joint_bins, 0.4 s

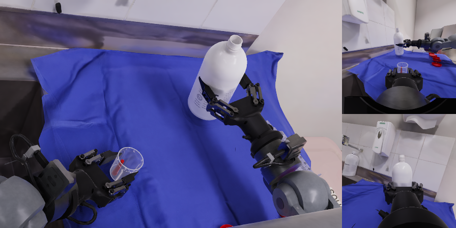R joints 95 -46 -138 94 29 18 -11, 554 -421 133, 98 20 2, 19 -94 29, 82. L joints 46 -69 24 -97 -17 15 13, 409 -198 33, 41 -87 -26, -91 -42 0, 47. Camera 4 213 702, 51 -55 -66, -34 -84 43

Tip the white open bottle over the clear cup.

136 126 129 121 164 112 113 189 128 128 128 128 128 128 128 125
